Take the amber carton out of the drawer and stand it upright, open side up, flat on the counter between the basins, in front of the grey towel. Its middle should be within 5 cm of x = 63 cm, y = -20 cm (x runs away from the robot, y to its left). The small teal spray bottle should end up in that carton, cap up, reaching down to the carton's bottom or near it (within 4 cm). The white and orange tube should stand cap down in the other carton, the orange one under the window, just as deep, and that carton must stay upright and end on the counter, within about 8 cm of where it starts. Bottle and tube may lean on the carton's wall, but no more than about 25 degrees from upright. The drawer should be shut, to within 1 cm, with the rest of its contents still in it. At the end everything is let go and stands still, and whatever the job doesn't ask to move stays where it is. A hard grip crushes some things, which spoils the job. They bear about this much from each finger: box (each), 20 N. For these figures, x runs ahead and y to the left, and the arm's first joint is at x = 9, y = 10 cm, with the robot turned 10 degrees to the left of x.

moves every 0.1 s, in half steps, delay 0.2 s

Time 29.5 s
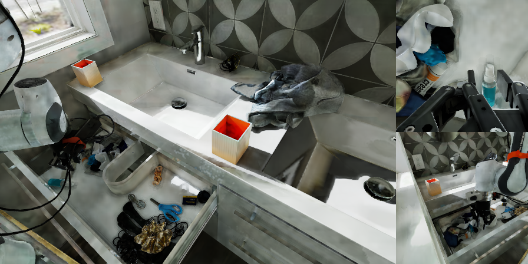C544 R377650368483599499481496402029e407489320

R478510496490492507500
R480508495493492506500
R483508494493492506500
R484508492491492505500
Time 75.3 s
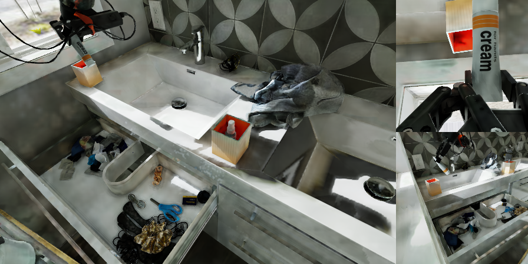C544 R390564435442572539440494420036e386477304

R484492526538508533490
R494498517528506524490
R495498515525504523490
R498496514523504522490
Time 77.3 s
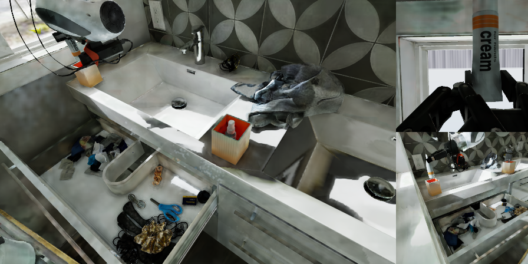C544 R383561442426529561437500423036e390479309

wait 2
R497526501
R498554499
R497578501
R499588502
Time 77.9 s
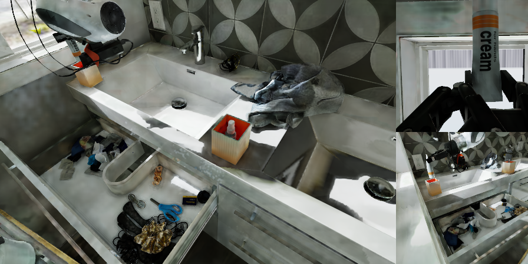C544 R383563442426528561437500422036e391480310

R500582504
R503570508
R503556508
R505544509
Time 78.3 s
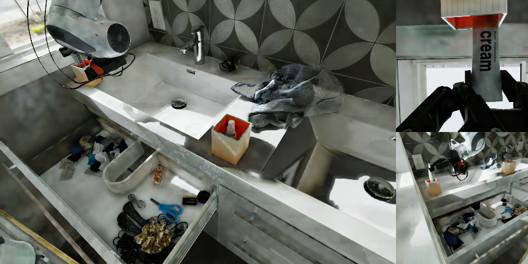C544 R382575441425527560438499422036e394482315

R507534510
R507524510
R508522510
R508522510
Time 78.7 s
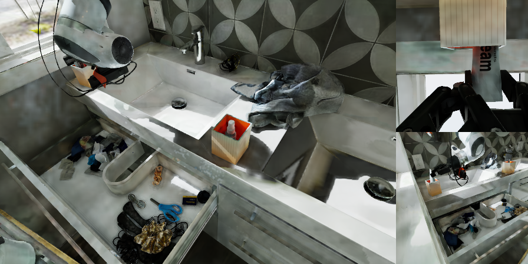C544 R381580441424527560438499422036e396484318

R508524510
R508526512
R508528512
R509522513
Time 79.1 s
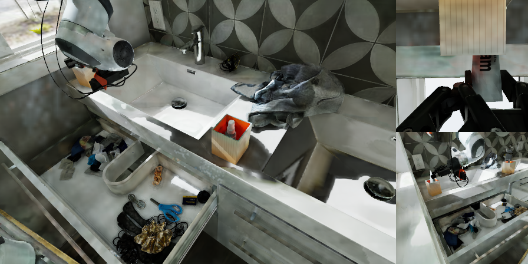C544 R381582440424527560438499422036e397484319

R509516513
R509512513
R509508513
R509508513
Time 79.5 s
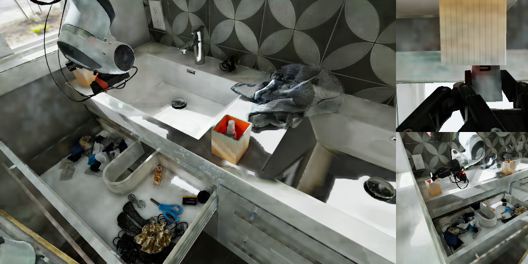C544 R381584440424527560438499422036e398485319

R508506512
R502504510
R497504505
R497502503
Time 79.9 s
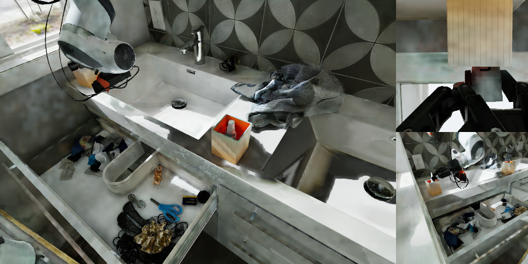C544 R383584442426528561437500423036e398485320

hold
hold
hold
hold
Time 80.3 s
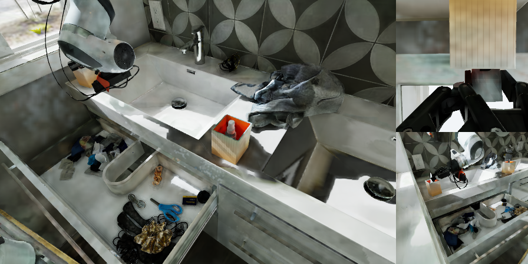C544 R382585442426529561437500423036e398486320

R501500498499502502518
R501498498499502502518
R502498496499500502518
R502498496499500502512
R517490477499502502500
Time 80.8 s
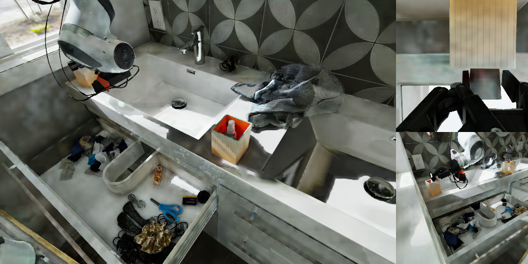C544 R382585442426528561437500423050e398486320

R535480457497504501500
R527482429495512502500
R508484402490520502500
R485486389489524504500
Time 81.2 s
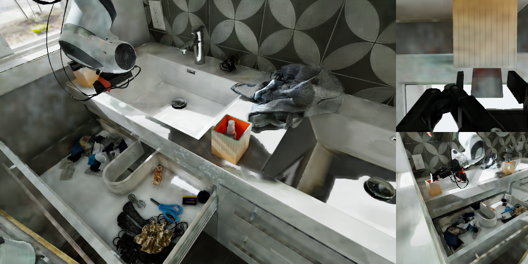C544 R386585441428529563434499424054e397484318

R465492385487528500500
R457498383485530500500
R450504384484532497500
R446508384484530497500
